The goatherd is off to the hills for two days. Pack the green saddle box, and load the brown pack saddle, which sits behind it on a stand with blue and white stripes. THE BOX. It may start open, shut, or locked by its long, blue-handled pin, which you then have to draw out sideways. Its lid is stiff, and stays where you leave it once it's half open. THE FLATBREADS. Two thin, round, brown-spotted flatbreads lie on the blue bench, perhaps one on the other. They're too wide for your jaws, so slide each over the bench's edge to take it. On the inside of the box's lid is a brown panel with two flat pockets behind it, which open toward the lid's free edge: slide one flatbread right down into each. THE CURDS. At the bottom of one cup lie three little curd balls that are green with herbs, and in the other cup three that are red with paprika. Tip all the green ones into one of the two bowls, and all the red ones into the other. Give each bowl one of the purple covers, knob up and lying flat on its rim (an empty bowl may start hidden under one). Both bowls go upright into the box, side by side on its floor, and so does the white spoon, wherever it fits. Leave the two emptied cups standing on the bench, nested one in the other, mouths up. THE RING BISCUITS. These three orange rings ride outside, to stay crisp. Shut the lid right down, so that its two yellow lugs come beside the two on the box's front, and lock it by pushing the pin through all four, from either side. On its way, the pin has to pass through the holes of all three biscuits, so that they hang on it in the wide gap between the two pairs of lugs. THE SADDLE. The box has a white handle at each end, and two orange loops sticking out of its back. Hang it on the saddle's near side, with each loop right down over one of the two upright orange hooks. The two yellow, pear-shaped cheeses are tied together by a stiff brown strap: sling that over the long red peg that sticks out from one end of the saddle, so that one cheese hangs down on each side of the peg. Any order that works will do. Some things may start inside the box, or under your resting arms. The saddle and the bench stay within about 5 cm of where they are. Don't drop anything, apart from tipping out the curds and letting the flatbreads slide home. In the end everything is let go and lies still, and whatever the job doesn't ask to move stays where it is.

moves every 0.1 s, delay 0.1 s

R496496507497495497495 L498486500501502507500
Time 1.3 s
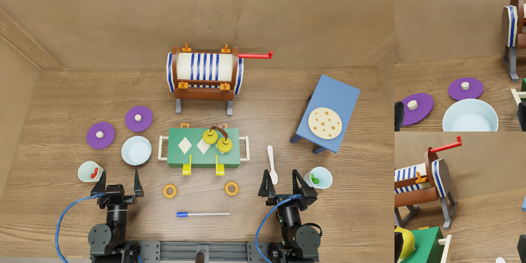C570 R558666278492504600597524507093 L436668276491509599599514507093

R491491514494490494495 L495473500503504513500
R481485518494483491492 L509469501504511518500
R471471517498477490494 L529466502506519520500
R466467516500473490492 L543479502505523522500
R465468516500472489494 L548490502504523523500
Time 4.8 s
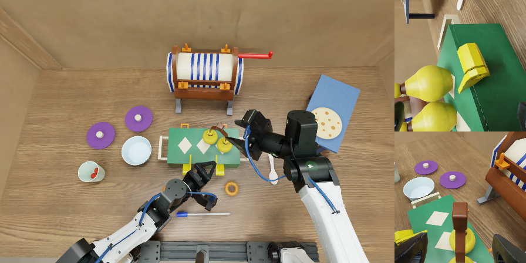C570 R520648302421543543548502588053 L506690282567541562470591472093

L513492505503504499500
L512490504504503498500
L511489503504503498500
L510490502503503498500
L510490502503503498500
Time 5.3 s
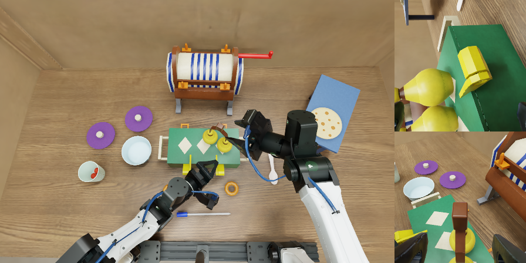C570 R520648302421543543548502588053 L507691283567541562469591473093

L510490502503503498500
L508492502502502498500
L505495501
L503498500
L502499500
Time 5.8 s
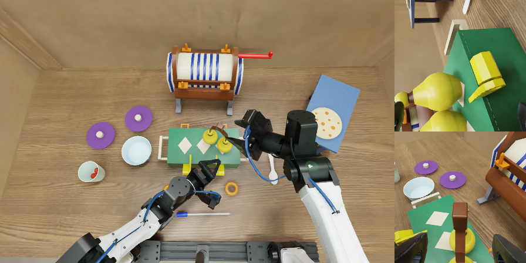C570 R520648302421543543548502588053 L509689283569539561470592476093

hold
hold
hold
R492507502 L503500503
R486513504498500500500 L506501505
R485521503495501499500 L507501506
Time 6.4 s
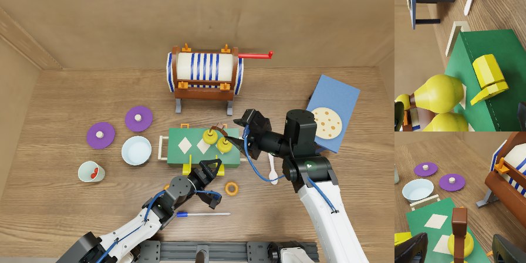C570 R518647303420541543546499589053 L510688284569539561470592476093

R490527503492503498500 L505501505
R496524502492504498500 L502501503
R497520504494504499500 L503501504
R497517505495505499500 L503501504
R497517505495505499500 L503501505500500500500
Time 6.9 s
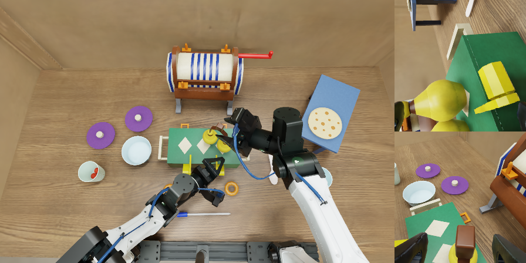C570 R512649305419541541545498589053 L513689285570539560470592476093

R498517504495504499500 L503500504
R498517505495504499500 L503501504
R498516505495504498500 L503501504
R498515504495504498500 L503501503
R500512503496504499500 L501501502
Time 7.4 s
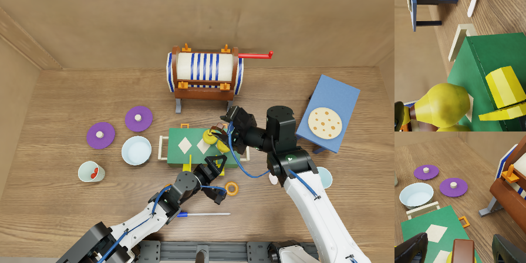C570 R509651307419541541545498589053 L514689287570538560470592476093

R502509503497504499500
R503509502496504499500
R504509501496504499500
R504509501496504499500
R503509501496504499500
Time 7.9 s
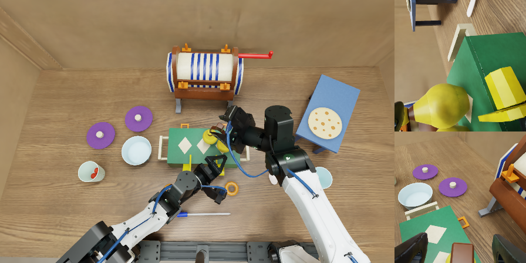C570 R509651308419541542545498589053 L514689287570539560470592476093

R503509500496503499500
R502508499497502499500
R502507499
R501505499
R500503499
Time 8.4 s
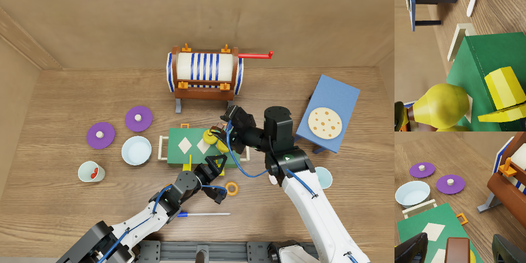C570 R510653308421543544548500588053 L514689287570539560469592476093

R500502499
hold
hold
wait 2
R500500499500500500460
R500500499500500500460
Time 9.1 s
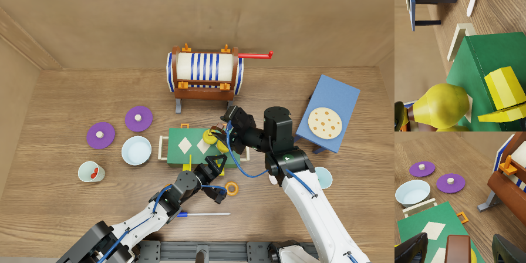C570 R510654308421543543548500588042 L514689287570539560469592476093

R500500500500500500470
R500499500500500500485
R500499500500500500486
R500499500500500500486
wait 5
R500489499502500501490
R500480498503500501490
R508467502504502501490
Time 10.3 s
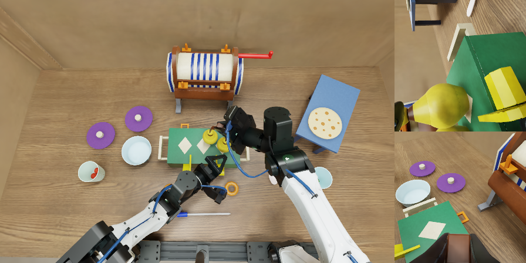C570 R510654308421544543548501588015 L514689287570539560469592476093

R516454508505505502490
R528452514507509502490
R538452519510513503490
R536457516510512502490
R536460514509512502490
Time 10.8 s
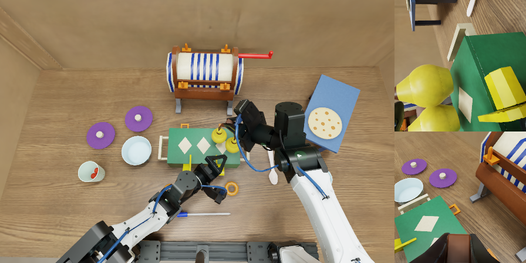C570 R518651310427548548557505582015 L514689287570539560469592476093

R537460515510512503490
R540460516511513503490
R542462518510514502490
R541463519510514501490
R542464521510514501490
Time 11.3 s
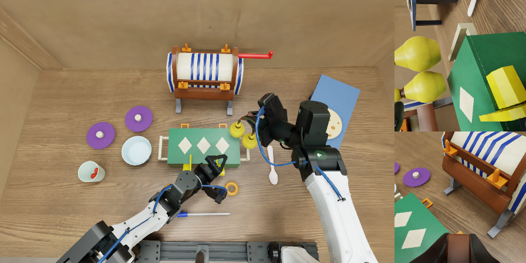C570 R534650316437550559571506570015 L515689287570538561470592476093

R543465521510514501490
R544466522509515501490
R541467522509514501490
R540469526508515500490
R540470529508516500490
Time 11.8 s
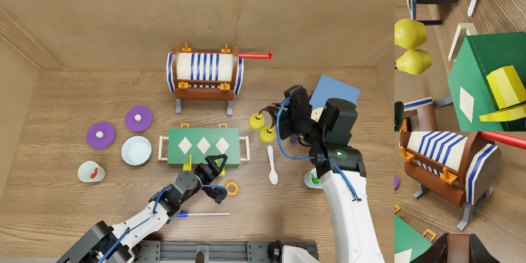C570 R550647322450549571583505555015 L515689287570538561470592476093

R533470526508514500490
R532469529508516500490
R531468534508518500490
R525469529508514500490
R520469533508516500490
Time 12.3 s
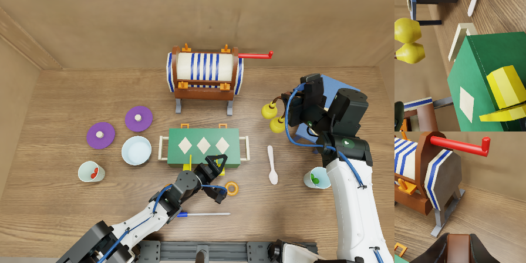C570 R561646332465550579592505538015 L515689287570538561470592476093

R515468539508517500490
R513467548509521499490
R509467549508522499490
R509469537508518499490
R509467537508519499490
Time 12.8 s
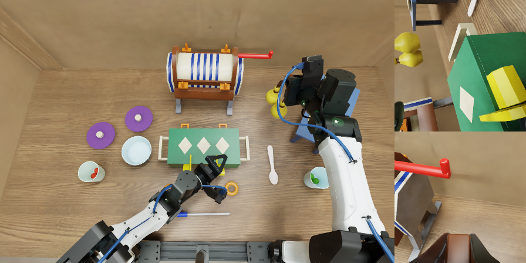C570 R564645347482551584598503519015 L515689287570538561470592476093

R507466538508520499490
R503465540509519499490
R502467534509517499490
R504468528509515500490
R505467524509514500490
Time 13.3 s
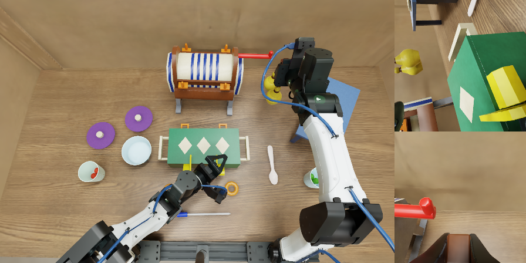C570 R562645361499552586600501501015 L515689287570538561470592476093

R505466520510512500490
R504466517510510499490
R504467514509508499490
R504468512509507500490
R504468512509507500490
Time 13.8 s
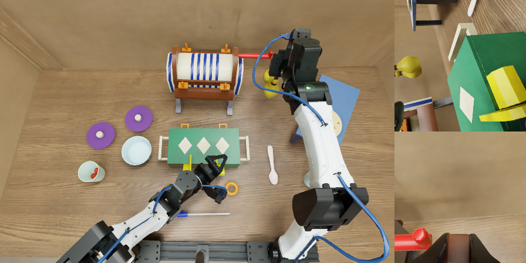C570 R561644367508551586600500491016 L515689287570538561470592476093

R503469512509507500490
R502469511509506500490
R503470508509505500490
R504470505509504500490
R505469504509503500490
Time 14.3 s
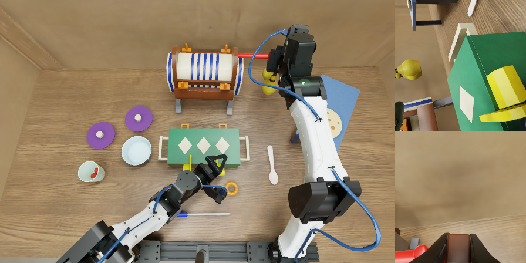C570 R561644370512551585599499486016 L515689287570538561470592476093

R504469504509503500490
R504469504509503500490
R503473503508502500490
R502482502505501500490
R501490500
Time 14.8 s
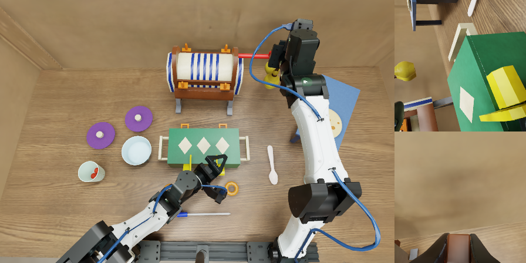C570 R562638371514546588599500484016 L515689287570538561470592476093

R500494499
R500498499
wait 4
R488499500 L501491500501500498500
R476499500 L502481500502500498500
R467498501 L502469500503500497500
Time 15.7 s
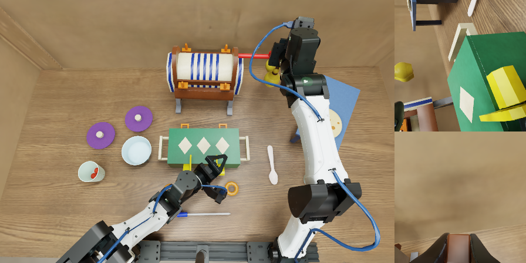C570 R560637372515544588599500484016 L515689287570539560470592476093

R465500502501500501490 L503458502504500497500
R471507504 L510466505503499498500
R477515505 L517473507502500498500
R488523503498504499490 L512476519503498498500
R495527500498504499490 L505475532504497497500
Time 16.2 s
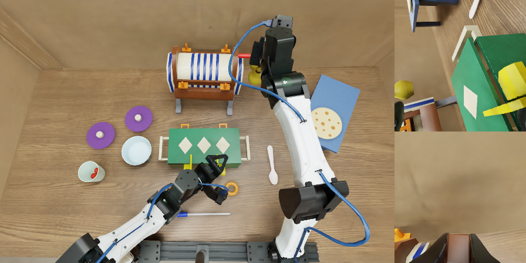C570 R546635371512542590599501486016 L515684286569542559468591474093

R500534502498503499490 L501471537504497497500
R502541502496502498490 L498467538505497497500
R503527500497502499490 L497456533507498497500
R502516499 L494448533508497497500
R502511498 L490443531510496497500
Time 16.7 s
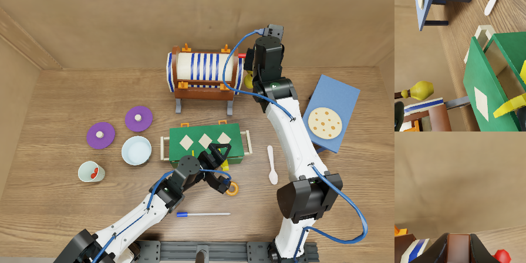C570 R545643373515542589599501484016 L517678294571541557470591472093

R502511498 L488442538510495498500
R501511498 L486443543509495500500
R501511498 L486446549509495501500
R501508498 L488452552508496501500
R501504499 L489467542507496502500
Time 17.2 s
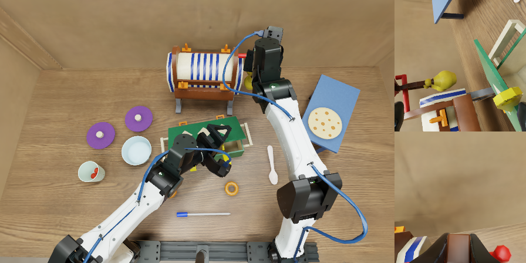C570 R545645373515543589598500483016 L516663305572539558472592472093

R500503499 L490478540506497502500
R500503499 L490484539505498502500
R500503499 L490485541505498502500
R500503499 L490488531504498502500
R500503499 L492491526504499502500
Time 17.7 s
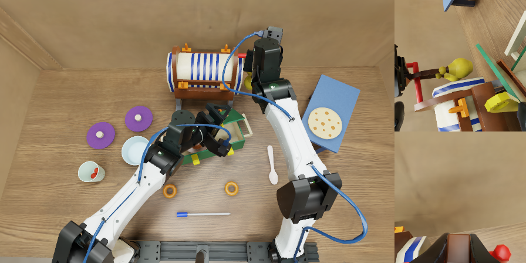C570 R545645372516543589598500482016 L515657318571539559472592473093

R500503499 L494492524504499502500
R500502500 L493492526505498502500
L495494524505499502500
L495495522504499502500
L496496521503499502500
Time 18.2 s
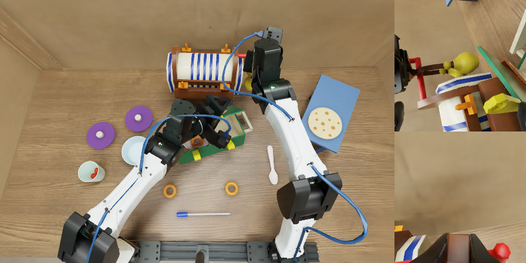C570 R545645372516543589598500482016 L515656323571539559472592474094

L497498519503500501500
L497498519503500501500
L498499517503499501500
L498500515
L499501514
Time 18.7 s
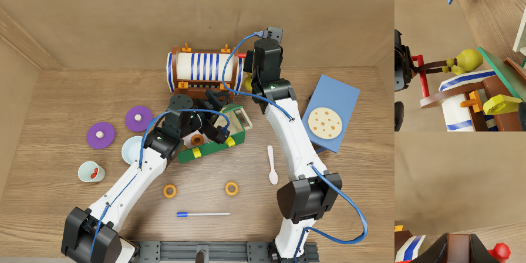C570 R545645372516543589598500482016 L514655326571538559471592475094

L499501514
L499501514
L499501514
L499501513
L499501513
L499501513
L499501513
L499501513
L499501514
L499501513
L499501513
R500500500500499500530 L501501510
R500501500500499500530 L504501506502498501500
R500500500500500500520 L504502504
L504502502
R498494490 L505502500
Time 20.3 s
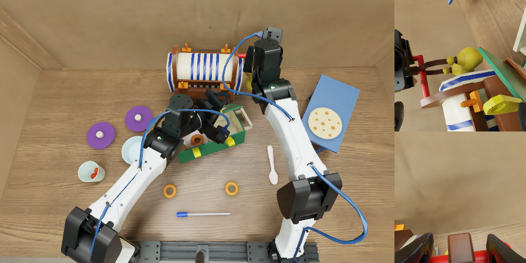C570 R545645372515544589599500483044 L514655326571538559471592476094

R497489482 L505503498
R497486479 L505503497
R496480478 L505503497
R497479480 L505503497
R498484482 L504503497
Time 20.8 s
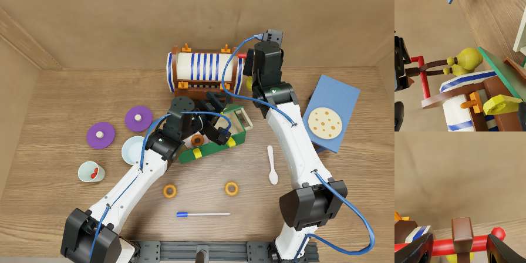C570 R544643367514544589599500484044 L515655325571538560470593477094

R499489484 L504503497
R500492486 L504502497
R500493487 L504502497
R501492489 L504502497
R501493491 L505502494
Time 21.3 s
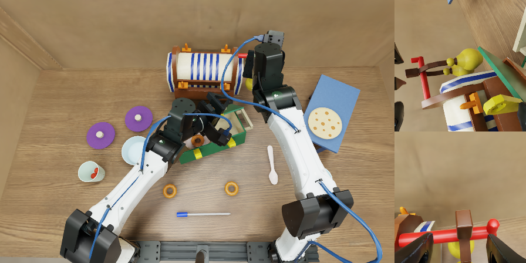C570 R543640364514544589599500485044 L515655325570538560470593477094

R501494492 L506502492
R501496493 L505502493
R501497493 L503501496
R501496494
R501496494 L497498502
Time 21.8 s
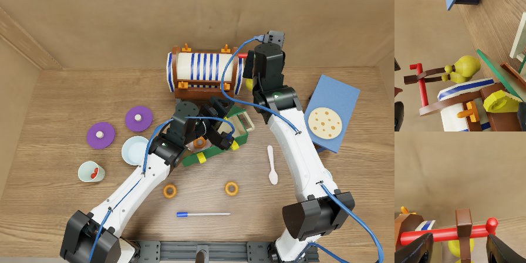C570 R543639363514544589599500484044 L518656322572538559471593476094

R501495495 L497499501
R501497497 L497500501
L497500501
L498499500
L498498500
